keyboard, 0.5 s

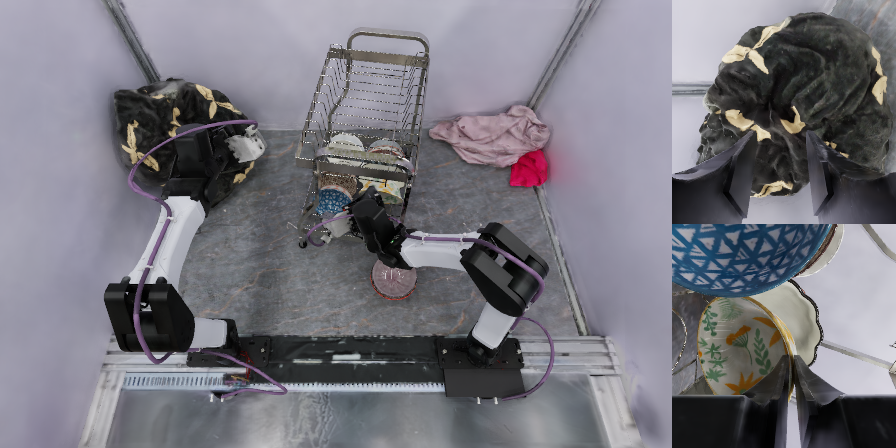R 69 806 554, -22 36 91, -25 -92 30, 3. L -309 674 609, 6 40 92, 38 84 -39, 40. Camera 955, -2 87 49, 100 3 0

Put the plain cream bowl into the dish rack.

R> a2 r4 s1 k7 j2 x3
